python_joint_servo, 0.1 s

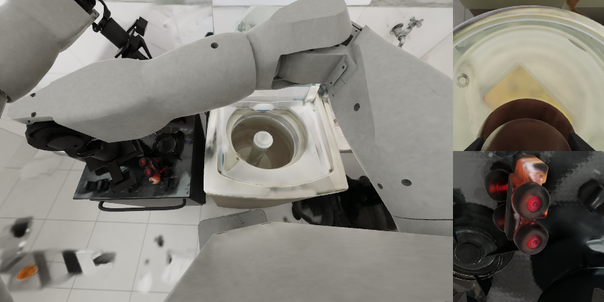R joints -93 4 95 95 7 12 82, 378 296 155, 12 7 -99, -37 93 2, 68. L joints 90 42 -91 -60 31 6 85, 737 231 193, -9 -49 -86, -98 18 0, 46. Torso joints -357. Base. Head -12 66. Camera 173 45 555, 41 -8 -91, -18 -98 1
right.servo_j([-1.623, 0.064, 1.652, 1.663, 0.123, 0.212, 1.433])
right.gripper.move(0.068)
left.servo_j([1.578, 0.738, -1.595, -1.052, 0.538, 0.108, 1.485])
left.gripper.move(0.046)
torso.move(-0.357)
base.move(0.000, 0.000, 0.000)
head.move(-0.205, 1.158)

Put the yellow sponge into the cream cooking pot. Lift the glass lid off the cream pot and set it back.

right.servo_j([-1.624, 0.078, 1.654, 1.667, 0.126, 0.225, 1.433])
left.servo_j([1.570, 0.732, -1.597, -1.054, 0.538, 0.110, 1.476])
left.gripper.move(0.036)
